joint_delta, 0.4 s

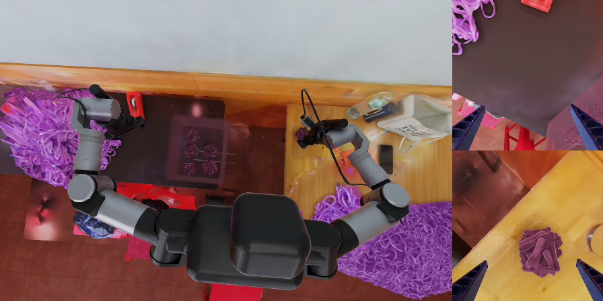R joints -49 -71 57 -88 -81 55 -110, 421 -319 74, 23 21 -95, 73 -68 3, 103. L joints -43 84 -33 -71 87 93 58, 337 515 199, -7 4 -100, 55 -83 -7, 102. Camera 195 70 1154, 10 1 -100, 8 -100 0

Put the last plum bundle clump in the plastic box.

R527508478553488482450501 L500500500500500500500501
